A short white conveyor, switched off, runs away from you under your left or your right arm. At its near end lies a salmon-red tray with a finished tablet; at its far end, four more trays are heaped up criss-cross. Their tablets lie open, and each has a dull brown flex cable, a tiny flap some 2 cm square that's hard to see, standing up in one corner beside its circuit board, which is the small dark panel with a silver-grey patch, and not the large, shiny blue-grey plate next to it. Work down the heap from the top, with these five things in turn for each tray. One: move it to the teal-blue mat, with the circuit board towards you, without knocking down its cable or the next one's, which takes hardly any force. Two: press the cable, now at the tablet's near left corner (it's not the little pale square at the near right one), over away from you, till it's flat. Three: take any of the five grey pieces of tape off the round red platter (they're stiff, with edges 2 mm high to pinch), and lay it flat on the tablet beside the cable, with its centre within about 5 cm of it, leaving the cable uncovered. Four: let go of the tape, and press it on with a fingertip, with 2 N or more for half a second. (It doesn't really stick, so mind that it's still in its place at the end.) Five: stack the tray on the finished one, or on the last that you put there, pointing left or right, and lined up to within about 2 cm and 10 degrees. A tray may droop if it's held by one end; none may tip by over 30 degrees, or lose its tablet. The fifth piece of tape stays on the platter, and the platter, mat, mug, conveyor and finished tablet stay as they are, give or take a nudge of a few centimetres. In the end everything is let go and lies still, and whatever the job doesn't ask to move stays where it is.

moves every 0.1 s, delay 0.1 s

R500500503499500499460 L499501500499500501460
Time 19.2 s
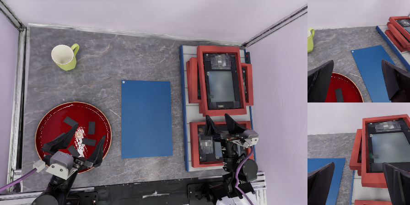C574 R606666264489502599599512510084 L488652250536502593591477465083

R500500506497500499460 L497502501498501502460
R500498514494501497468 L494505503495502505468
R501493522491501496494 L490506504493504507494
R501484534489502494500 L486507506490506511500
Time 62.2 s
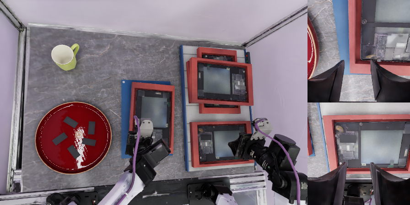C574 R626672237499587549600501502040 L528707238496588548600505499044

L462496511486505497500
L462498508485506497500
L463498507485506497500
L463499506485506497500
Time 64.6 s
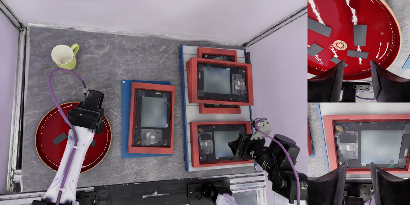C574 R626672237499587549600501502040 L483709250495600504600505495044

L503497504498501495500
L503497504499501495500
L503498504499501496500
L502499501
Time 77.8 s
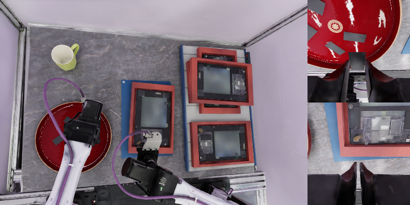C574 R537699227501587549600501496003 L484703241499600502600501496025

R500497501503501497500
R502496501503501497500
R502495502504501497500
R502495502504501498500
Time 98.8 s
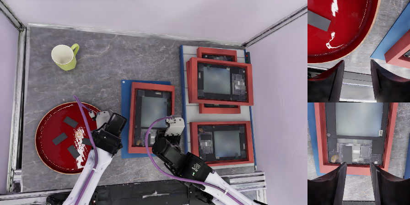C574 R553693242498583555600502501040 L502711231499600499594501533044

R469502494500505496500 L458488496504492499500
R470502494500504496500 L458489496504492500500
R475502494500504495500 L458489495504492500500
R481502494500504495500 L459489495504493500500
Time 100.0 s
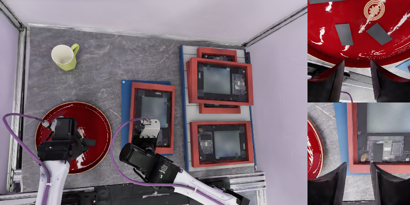C574 R533694241500583555600503496040 L473710227499600499584501555044

R507501497500500495500 L487490495503499501500
R506501497501500496500 L489489496503499501500
R504500498 L491490497503499501500
R503500499 L492490497
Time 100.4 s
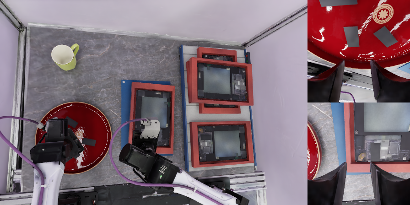C574 R534694240502583555600500496040 L469710227499600500583501556044

R502501500 L491490496502499502500
L492490496
L494490497
L497490497
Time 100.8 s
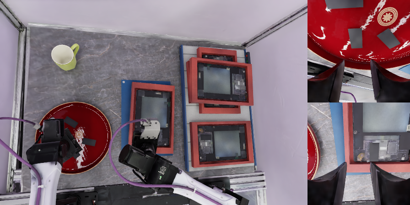C574 R535694240503583556600499496040 L467710226499600499582501557044

L498490497
L498490497
L498490497
L498491498
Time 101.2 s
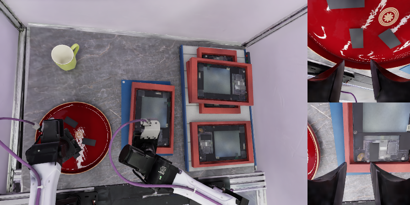C574 R535694240503583556600499496040 L467710226498600500582501557044

L499493499
L499497500
L500498501
L500499503
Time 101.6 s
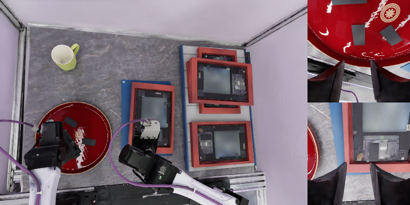C574 R535694240503583556600499496040 L466708225498600500582502557044

L500499503
L500499503
L500499503
L500499503
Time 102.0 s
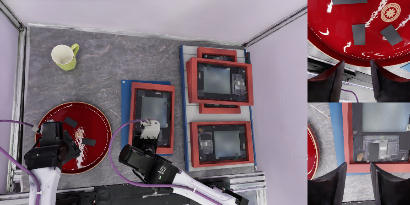C574 R535694240503583556600499496040 L466708225498600500582502557044

L500499503
L500499503
L500499503
L500499503
L500500502
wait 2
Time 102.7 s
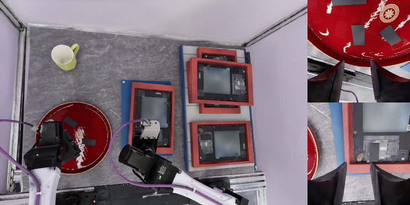C574 R535694240503583556600499496040 L466708225497600501582502557044

hold
R499500504500500500507
R498502508500500500507
R494507519501500499505
R490511528502500499500
R486515539503500498500
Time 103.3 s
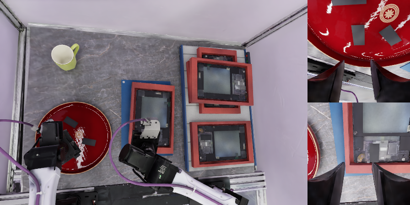C574 R535695241503583556600499495046 L466708225497600501582502557044

R484517544504499498500
R483514545506498498500
R484513546506498498500
R484513544507498498500
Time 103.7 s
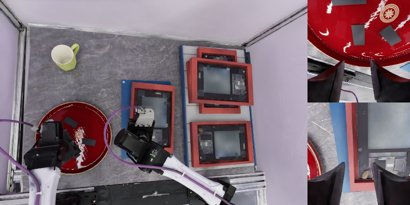C574 R531701252506582557600497494046 L466708225497600501582502557044

R485515543506498498500
R490522532505498498500
R492525523504498498500
R494521515504498499500
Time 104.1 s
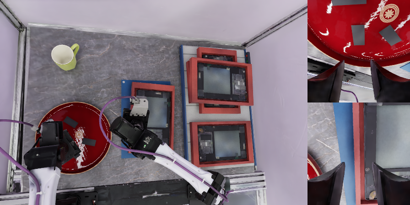C574 R528707262506580560600497494046 L466708225497600501582502557044

R496523510503498498500
R499525507501498497500
R500525505501499497500
R501523504500499497500
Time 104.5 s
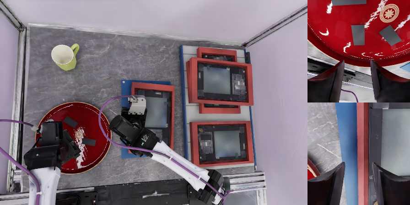C574 R526711264505578562600498495046 L466708225497600501582502557044

R502521504500499497500
R501519504500499497500
R502520503500499497500
R503519503499499496500
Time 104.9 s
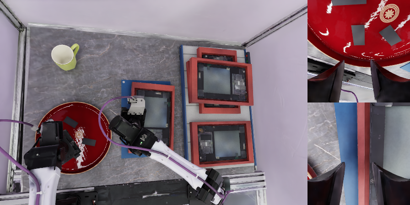C574 R526714264504578562600498495046 L466708225497600501582502557044

R503519502499499496500
R502517503499499496500
R502515503499499497500
R503513503500499497500
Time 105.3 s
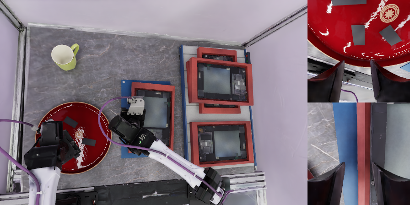C574 R526717264505579561600497495046 L466708225497600501582502557044

R503512502500499497500
R503511502500499497500
R502508503500499497500
R502508503500499497500
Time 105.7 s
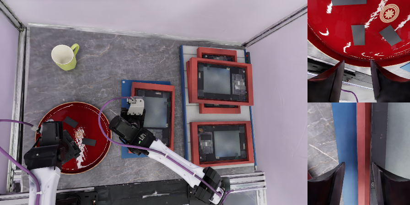C574 R527718264505579561600497495046 L466708225497600501582502557044

R502508503
R502508502
R502507501
R501507500
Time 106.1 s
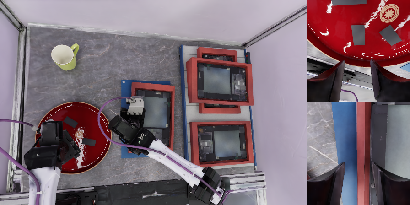C574 R527718265506578563600496496046 L466708225497600501582502557044

R501507499
R501507498
R501507498
R501507498
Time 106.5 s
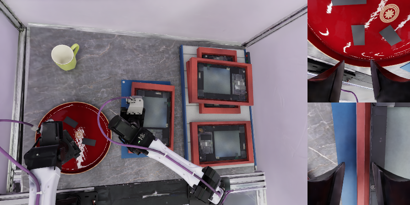C574 R527718265506577563600495496046 L466708225497600501582502557044

R501506498497500500463
R501506498498500500463
R500505497497500501473
R498500496
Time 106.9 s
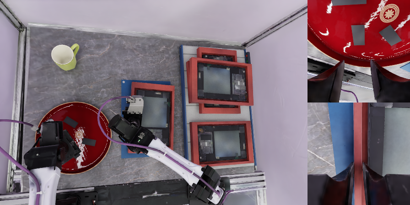C574 R528719266508577563600493496013 L466708225497600501582502557044

R498500496499500502500
R498500496
R498503495498500502514
R499505495
R499507494
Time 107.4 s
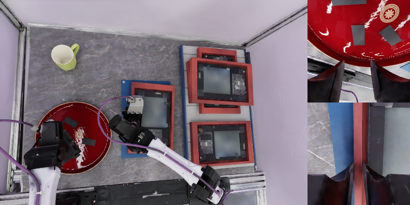C574 R528719266508577563600493496020 L466708225497600501582502557044

R500503495499500501489
R500502495499500501488
R499499496499500502490
R496497496499500503500
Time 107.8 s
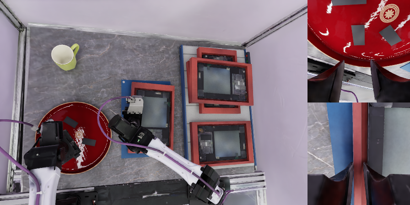C574 R528720266509577563600492496016 L466708225497600501582502557044

R496497496499500503484
R496497496499500503485
R497498495499500503487
R497498495499500503487
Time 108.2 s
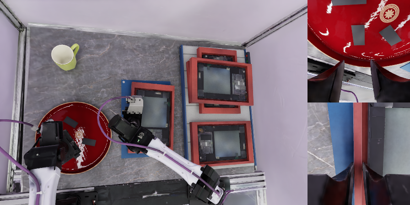C574 R528720266508577563600493496013 L466708225497600501582502557044

R497498496499500503487
R498498496499500503490
R498498496499500503490
R497498495
R497498495
R497498496499500503490
R498498496
R498498496
R497498496
R498494497
R498491498501500503490
R498481502504500503490
R499471507506500502490
R500456509508500502490
R501440511510501502490
R502422509510501503490
R501424510511501503490
R503413507511501504490
R506424505510501503490
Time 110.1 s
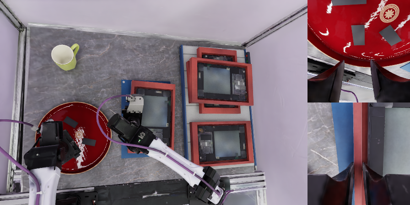C574 R527714267508577564600493496013 L466708225497600501582502557044

R506430505510501503490
R507416500511501505490
R506422500511501505490
R506424502512501505490
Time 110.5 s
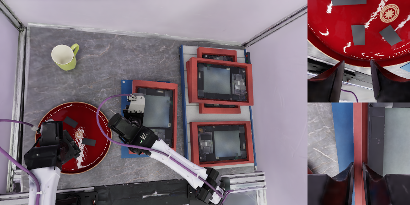C574 R528709266509577563600492496013 L466708225497600501582502557044

R506411498513501507490
R506420498512501506490
R505426499512501505490
R507414491512500507490
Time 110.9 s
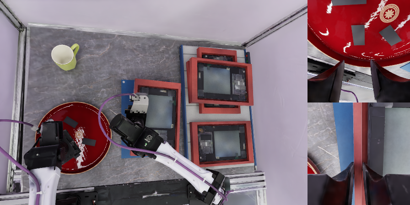C574 R529701266508577564600494495013 L466708225497600501582502557044

R507422492512500506490
R506427493512500506490
R508413489513501508490
R508421492512501507490
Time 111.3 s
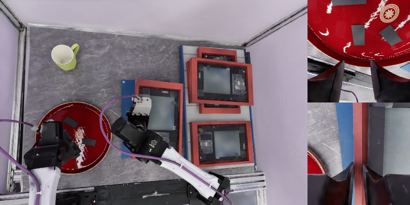C574 R529693263506576565600496495013 L466708225497600501582502557044

R508428494512501506490
R516426491512503506490
R524422488511506506490
R522426490511505506490
